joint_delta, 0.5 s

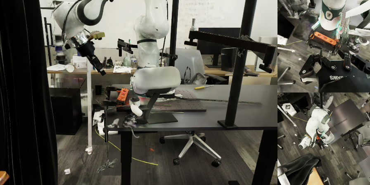R joints 22 -12 -3 -157 -2 114 -3, 233 76 184, -47 -21 -86, -40 91 0, 65. Camera 75 1127 435, -2 -95 -32, -100 2 0

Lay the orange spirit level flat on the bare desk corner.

R573551573465398525373501
